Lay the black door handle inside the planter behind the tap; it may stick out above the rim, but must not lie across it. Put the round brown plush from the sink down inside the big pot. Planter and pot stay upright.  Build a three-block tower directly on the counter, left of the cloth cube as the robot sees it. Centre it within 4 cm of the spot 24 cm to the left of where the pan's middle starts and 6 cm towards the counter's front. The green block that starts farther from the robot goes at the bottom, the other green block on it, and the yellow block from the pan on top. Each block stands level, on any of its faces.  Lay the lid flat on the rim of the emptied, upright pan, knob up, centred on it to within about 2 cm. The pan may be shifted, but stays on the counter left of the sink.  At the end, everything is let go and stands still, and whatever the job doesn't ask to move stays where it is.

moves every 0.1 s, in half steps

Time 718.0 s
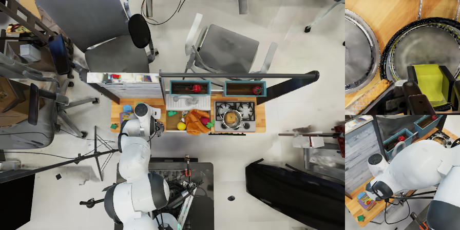C585 R459798278499600500433500574029e469651196

hold
R497478492
R497458488
R486430485500494498490
R478404482500488498490
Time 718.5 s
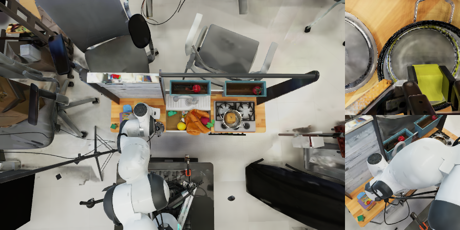C585 R457795279498600500432499573029e469649195

R447386474498480498490
R417378461498476496490
R408396452496476496490
R409414448495478494490
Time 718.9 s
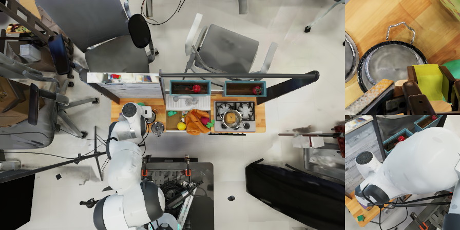C585 R444781277497600502424496565029e466639191

R422432451493478495490
R453454461493484493490
R455462463495486493490
R451466463495486493490
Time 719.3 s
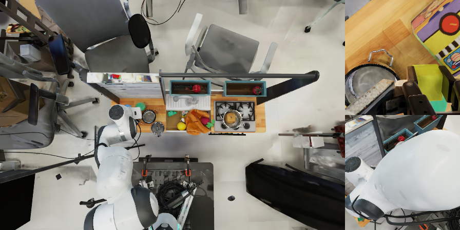C585 R433776274497600501419497558029e462635188

R437466461495484494490
R448468466495486494490
R444470466497486494490
R442474466497486492490
